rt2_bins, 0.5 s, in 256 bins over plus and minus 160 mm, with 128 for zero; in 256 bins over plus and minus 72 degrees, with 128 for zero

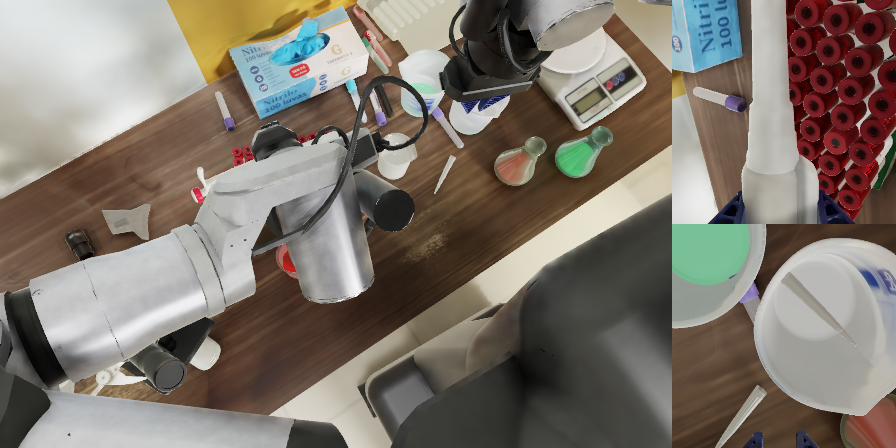R 317 -115 126, 11 -9 -99, -33 -94 5, 17. L 365 190 152, 56 -6 -83, -82 8 -56, 33. Camera 109 235 759, 23 -13 -97, -48 -88 0

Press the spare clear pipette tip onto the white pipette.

0 108 153 124 127 118 80 207 128 128 128 128 128 128 255
